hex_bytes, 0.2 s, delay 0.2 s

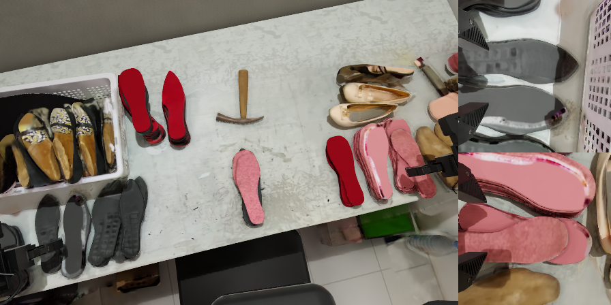R 585 868 155, -2 100 8, 96 0 29, 69. L -538 889 -75, -4 99 15, 97 0 25, 72. Camera 958, 0 97 23, 100 0 0

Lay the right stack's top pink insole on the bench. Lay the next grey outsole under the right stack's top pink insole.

7EC87180B8008008005AC80279280E80F7E97E8541
